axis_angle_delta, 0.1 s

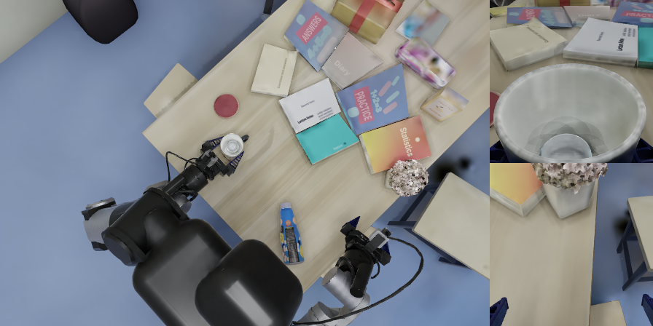R 429 -229 121, 78 10 -62, 13 -99 0, 103. L 306 284 58, 99 -2 -16, -2 -100 1, 77. Camera 154 71 1423, 10 10 -99, 72 -69 0

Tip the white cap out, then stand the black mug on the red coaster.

left position: 0.1 -0.1 0.7; rotation: 0.98 -0.08 -0.20 2.4; gripper: 3.6
